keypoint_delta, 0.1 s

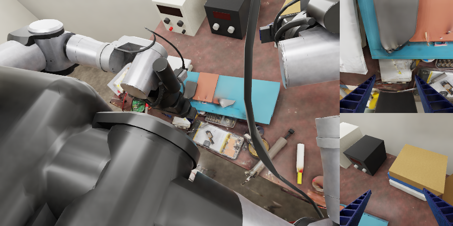R 134 481 411, 7 57 82, 100 -2 -7, 103. L -213 685 299, 0 100 0, 92 0 -38, 78. Camera 705, -31 86 40, 94 34 0

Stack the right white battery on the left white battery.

L498501501503500497495500500
